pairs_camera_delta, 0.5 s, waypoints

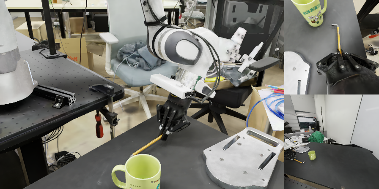R 67 131 840, -39 91 15, -63 -38 68, 8. Camera 548, 0 -88 -48

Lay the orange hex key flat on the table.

position x=+3 y=+8 z=+9 rotation rx=+0.0 ry=+0.3 rz=+0.2 grip=-8
